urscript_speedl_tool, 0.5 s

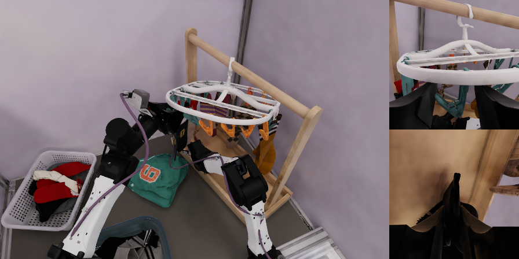R 105 968 677, 31 67 68, 42 -74 53, 18. L -57 514 549, 66 -29 70, 67 -21 -71, 50. Camera 1013, -1 74 67, 100 1 0

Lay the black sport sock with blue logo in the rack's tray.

speedl(in_tool([0.002, -0.005, -0.004, 0.02, 0.00, 0.01]), a=5) # right
rq_move(140) # right
speedl(in_tool([0.000, 0.000, 0.000, 0.00, 0.00, 0.00]), a=5) # left
rq_move(107) # left
